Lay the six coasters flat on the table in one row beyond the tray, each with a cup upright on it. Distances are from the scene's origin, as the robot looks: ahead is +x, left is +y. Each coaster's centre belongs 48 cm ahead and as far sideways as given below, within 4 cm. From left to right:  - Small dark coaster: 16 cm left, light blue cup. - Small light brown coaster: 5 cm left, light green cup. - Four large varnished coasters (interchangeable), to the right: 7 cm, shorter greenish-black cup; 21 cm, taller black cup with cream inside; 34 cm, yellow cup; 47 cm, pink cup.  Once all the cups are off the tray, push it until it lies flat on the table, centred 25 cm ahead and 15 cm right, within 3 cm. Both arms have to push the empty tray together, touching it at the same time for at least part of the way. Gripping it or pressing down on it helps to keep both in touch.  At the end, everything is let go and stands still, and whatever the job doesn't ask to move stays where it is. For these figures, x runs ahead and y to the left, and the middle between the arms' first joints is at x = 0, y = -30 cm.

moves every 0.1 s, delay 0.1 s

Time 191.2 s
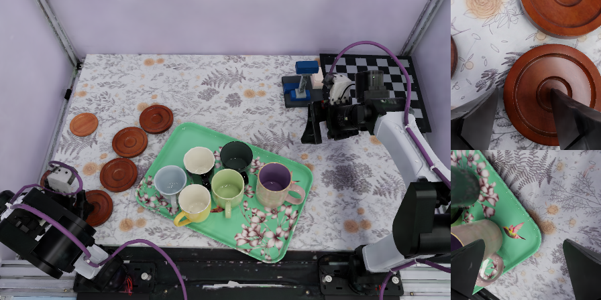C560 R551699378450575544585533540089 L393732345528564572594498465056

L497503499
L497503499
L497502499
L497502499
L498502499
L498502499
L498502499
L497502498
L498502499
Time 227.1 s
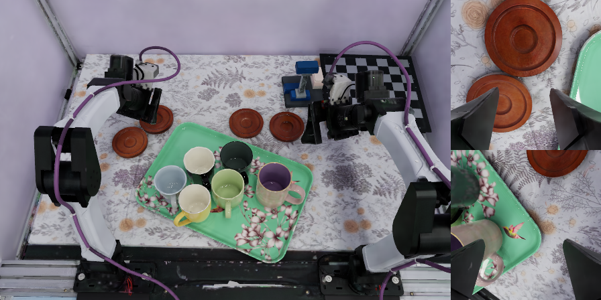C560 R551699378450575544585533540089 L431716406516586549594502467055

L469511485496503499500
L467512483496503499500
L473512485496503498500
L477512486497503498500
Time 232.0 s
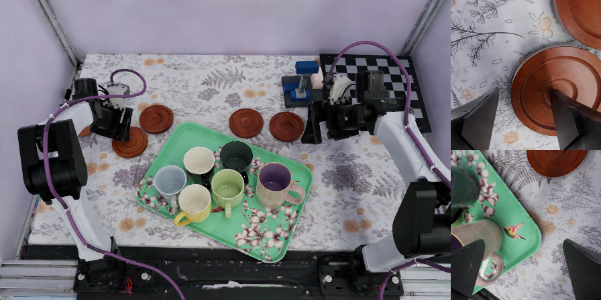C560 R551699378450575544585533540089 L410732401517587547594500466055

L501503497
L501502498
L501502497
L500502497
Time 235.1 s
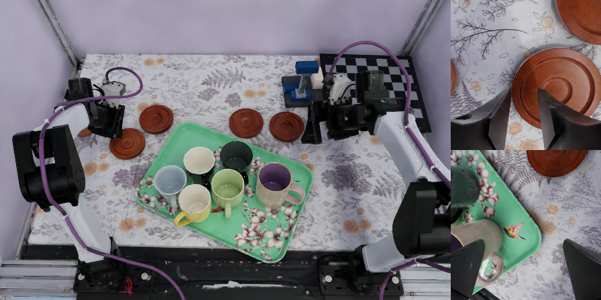C560 R551699378450575544585533540089 L408727400516584552594502467026

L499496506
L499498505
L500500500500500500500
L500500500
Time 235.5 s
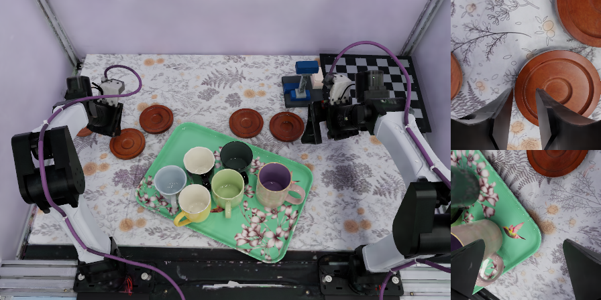C560 R551699378450575544585533540089 L408726401516583553594503467024

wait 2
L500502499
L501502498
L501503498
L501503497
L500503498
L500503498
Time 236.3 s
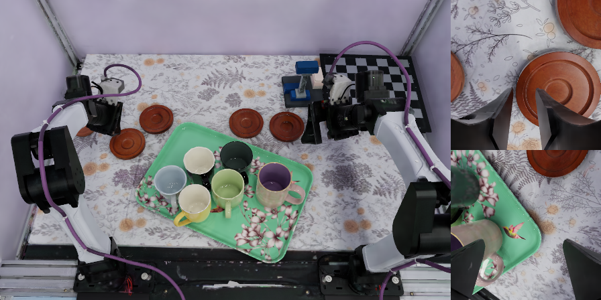C560 R551699378450575544585533540089 L408725401516583553594503467024

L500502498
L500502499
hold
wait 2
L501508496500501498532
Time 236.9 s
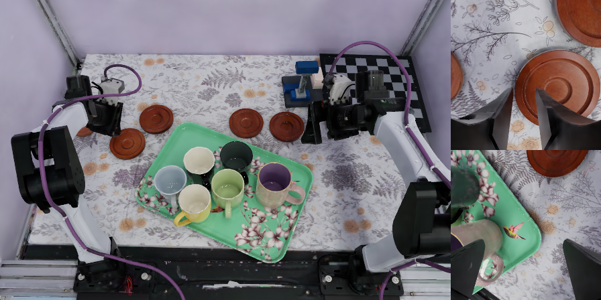C560 R551699378450575544585533540089 L408725401516583553594503467024

L502513492501501497532
L502516490501502496523
L505517489500503496500
L506512494501503497500
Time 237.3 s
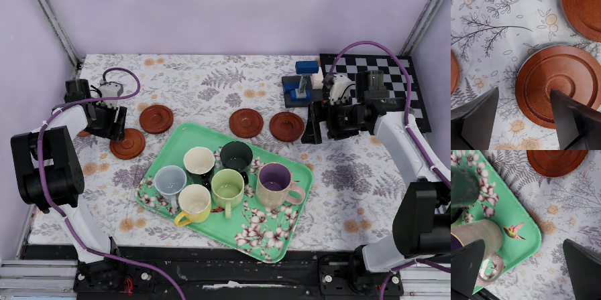C560 R551699378450575544585533540089 L407728399516584552595502468056

L506510499502503497500
L506513498502503498500
L506515496501503497500
L505517495500503498500
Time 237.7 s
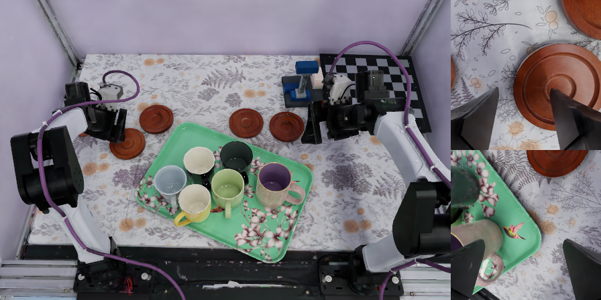C560 R551699378450575544585533540089 L407729399517583553595501468056

L505517496499503498500
L505515496499503498500
L505515496499503498500
L505513495499503498500
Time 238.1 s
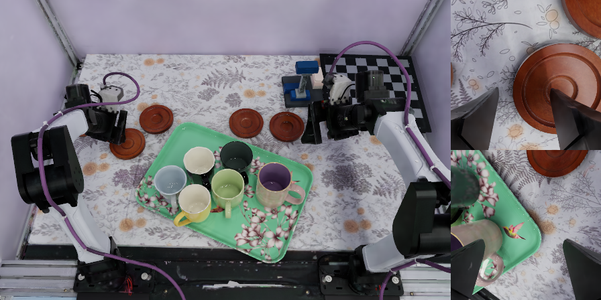C560 R551699378450575544585533540089 L407731399517583553595501468056

L505512495499503498500
L505512495499503498500
L505513495499503498500
L505512495499502498500
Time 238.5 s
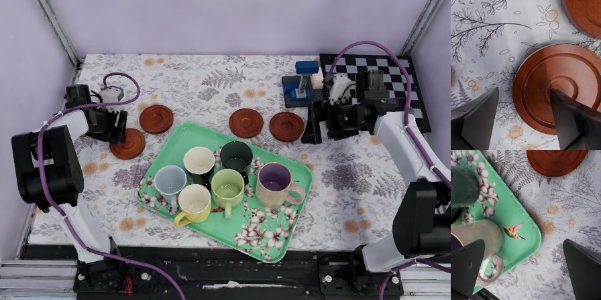C560 R551699378450575544585533540089 L407731399518583553595501467056

L504507497
L502504498
L502504497
L501504496
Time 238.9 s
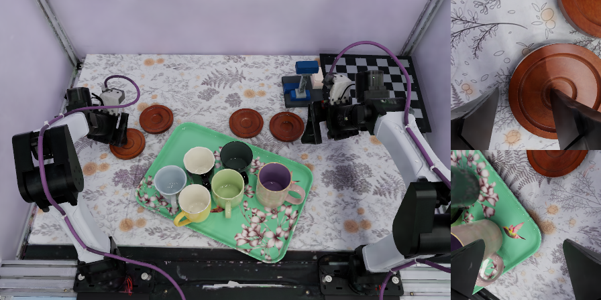C560 R551699378450575544585533540089 L408733399520582554594500466056

L501504496
L501504496
L501504496
L501504496
L501504496
L500504496
L500503496
L500504496498500500468
L500504496498500500468
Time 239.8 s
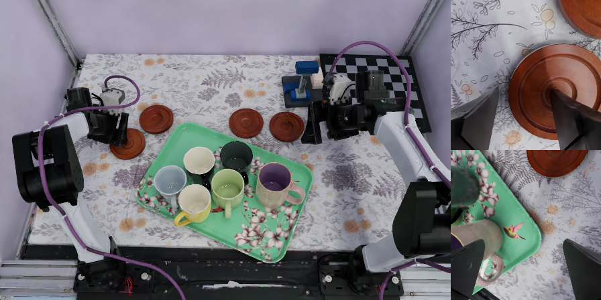C560 R551699378450575544585533540089 L409733399521582554594499465051

L498503497498499501477
L497504496497499502487
L497504496497499502487
L497503496497499502487
L497495499500499502490
L497486502503499502490
L497480503505499503490
L496475504507499503490
L496473504507499504490
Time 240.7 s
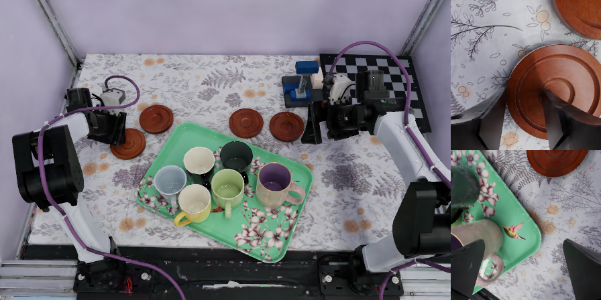C560 R551699378450575544585533540089 L409733398522581554594499465037

L495472507507499504490
L496472509507499503490
L495473510508499503490
L495473510508499503490
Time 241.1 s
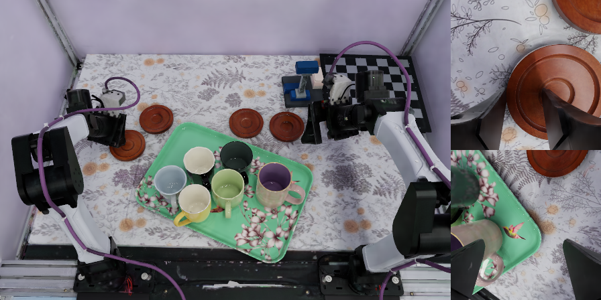C560 R551699378450575544585533540089 L409732397521582554594499465037

L496473511508499503490
L496473511508499503490
L496474511507499502490
L497480510506500501490
L498488508504500501490
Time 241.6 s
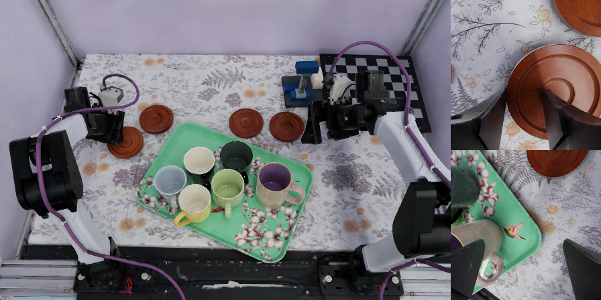C560 R551699378450575544585533540089 L408728398519580557594503466038

L499494507
L500495507
L499496506
L499498504
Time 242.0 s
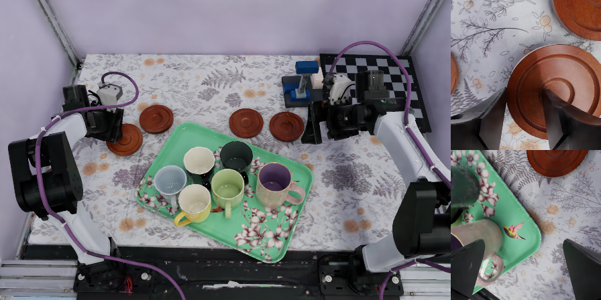C560 R551699378450575544585533540089 L408726399518579559594504466038

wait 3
L507496504498498499490
L514492507496496499490
L526487513496496499490
L535488515496496498490
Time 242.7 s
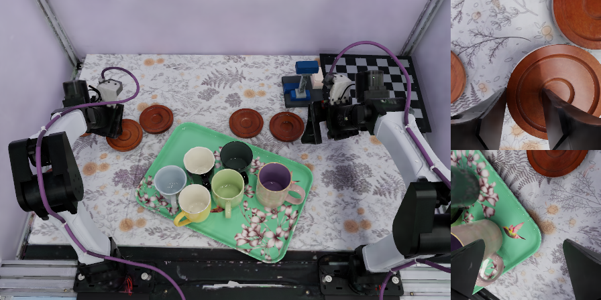C560 R551699378450575544585533540089 L410721403517577561594506467038

L537495511494495498490
L538503507493495498490
L539509505492495498490
L541511504492495498490
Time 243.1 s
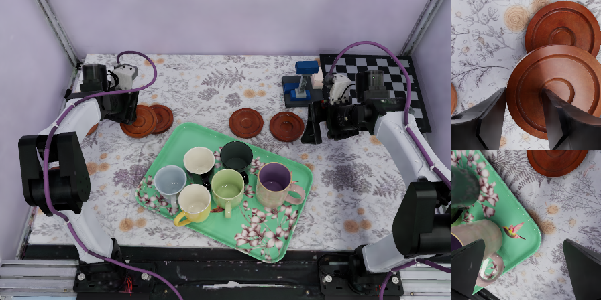C560 R551699378450575544585533540089 L421716408517577562594506467038

L529512501493495498490
L530511502494496499490
L531512503494496499490
L538512506493497499490
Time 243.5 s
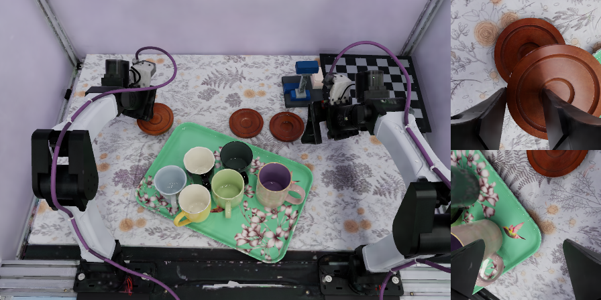C560 R551699378450575544585533540089 L433715410518578560594504467038

L532513504494497499490
L532513505493498500490
L530513507493497500490
L535512513494497500490
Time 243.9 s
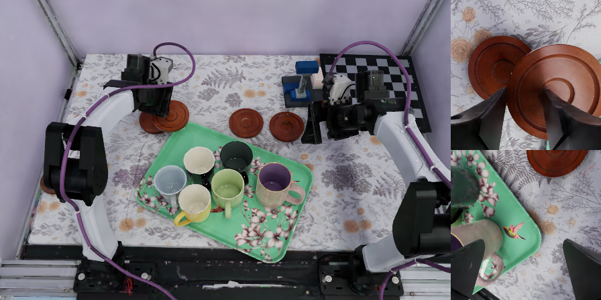C560 R551699378450575544585533540089 L445715413519579558594502465038

L526513508494497500490
L529514507494498500490
L528514511493497501490
L532513519494497501490
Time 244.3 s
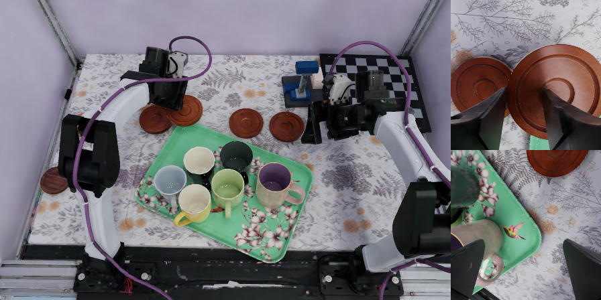C560 R551699378450575544585533540089 L455715418520580557593502464038

L524514513494497501490
L526520509494498500490
L526524509495498500490
L530525517496498500490
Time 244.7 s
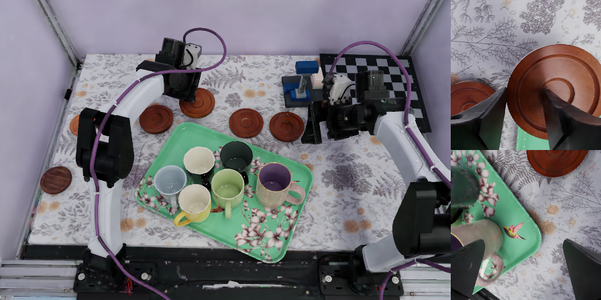C560 R551699378450575544585533540089 L464715425521580556593501464038

L526534511497498501490
L519540501496498501490
L510540494496497501490
L503538494497497501490
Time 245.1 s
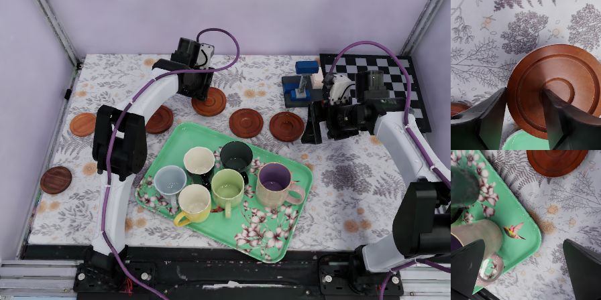C560 R551699378450575544585533540089 L472720429522580556593501463038

L499538493496497501490
L498537492496498501490
L499534492496498501490
L498530491497498501490
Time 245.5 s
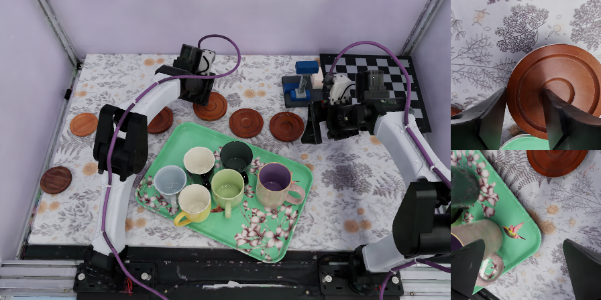C560 R551699378450575544585533540089 L473725428521581555593500464038

L498527490497498501490
L497524490497498501490
L497518490498498501490
L497512490
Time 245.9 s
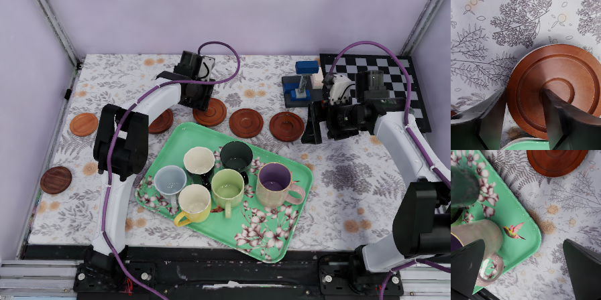C560 R551699378450575544585533540089 L472730426520582554593500464038

L497509491
L498505493
L499501495
L499501494
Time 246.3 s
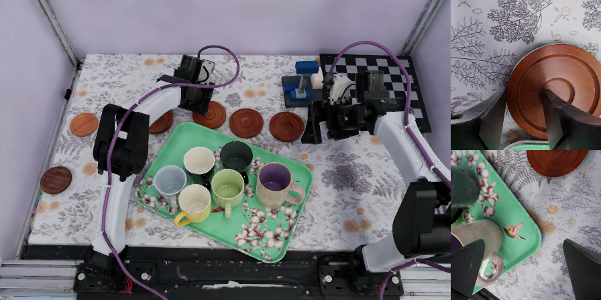C560 R551699378450575544585533540089 L472733425520582553594500465038

L499501494
L499501494
L499501494
L499501495
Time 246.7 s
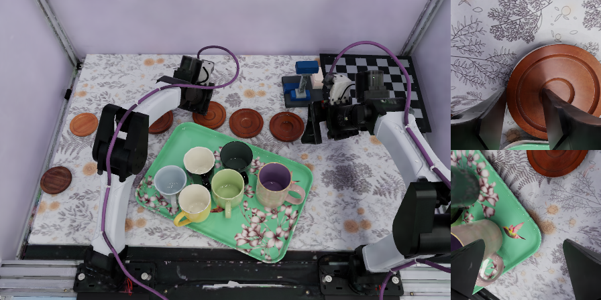C560 R551699378450575544585533540089 L471733425520582554594500465038

L499501497
L499501498
L499501499
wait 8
L499501499499500500519
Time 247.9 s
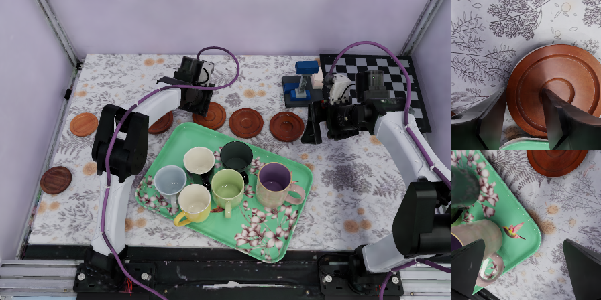C560 R551699378450575544585533540089 L471733424519582554594500466038

L499501499499500500519
L500501499499500500517
hold
hold
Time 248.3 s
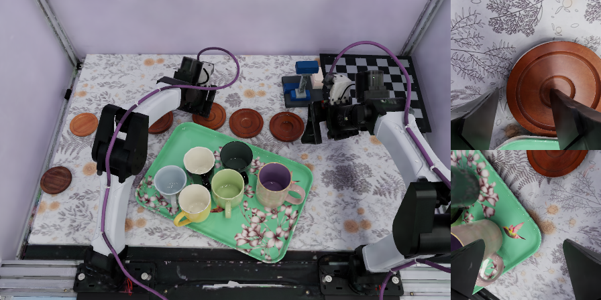C560 R551699378450575544585533540089 L471733423519583553594500466055

L501499502
hold
L499490497
L498481492499501500500
L488463494500502500500
L479447498502504499500
L468450500503504499500
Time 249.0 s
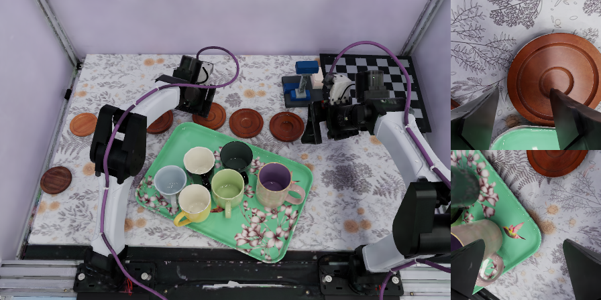C560 R551699378450575544585533540089 L470730421518584551594501465055

L458460501503504499500
L452474498500503499500
L465490495498504500500
L468501489496504500500
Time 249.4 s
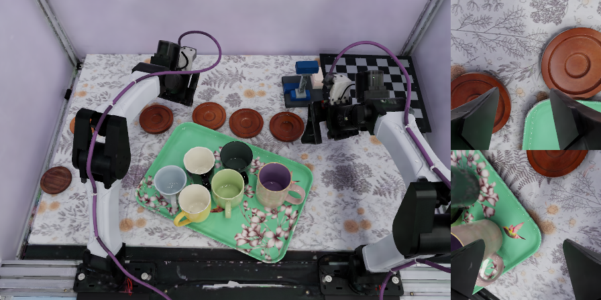C560 R551699378450575544585533540089 L457716423518581555594502466055

L468507485495505500500
L461506484494505499500
L467500489497504499500
L464497492498503499500
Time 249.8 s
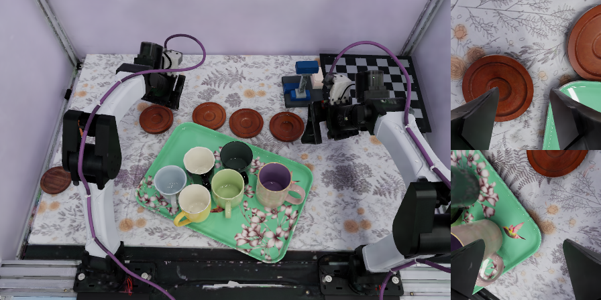C560 R551699378450575544585533540089 L447717420518584551594501465055

L465499490498504499500
L461501489497504499500
L469502490498504498500
L466503490498503498500
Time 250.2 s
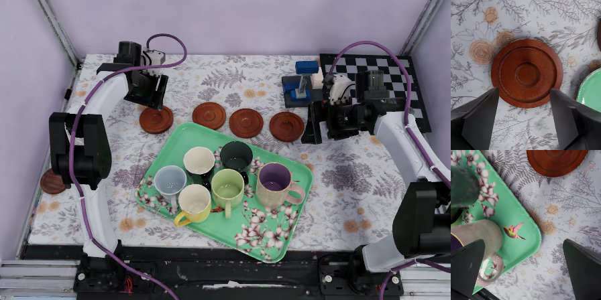C560 R551699378450575544585533540089 L434717418517585550594502465055

L467503488498504498500
L463502488498504498500
L469502490498503498500
L467502490498503498500
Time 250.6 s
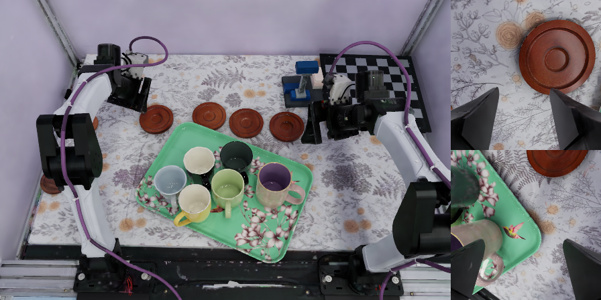C560 R551699378450575544585533540089 L422717416516586548594501466055

L468503489498504498500
L463503489498504498500
L469502491498503498500
L468503493499503498500
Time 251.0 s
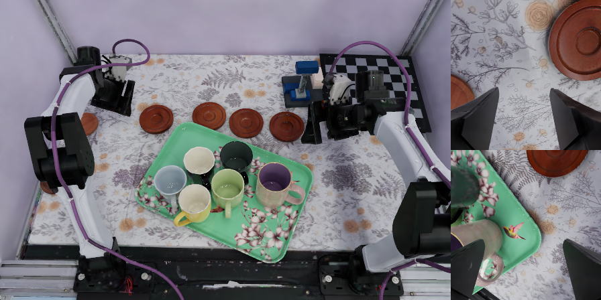C560 R551699378450575544585533540089 L408718413515587546595501467055

L469503495499504497500
L466503497500504497500
L472504499500503497500
L475511499499503497500
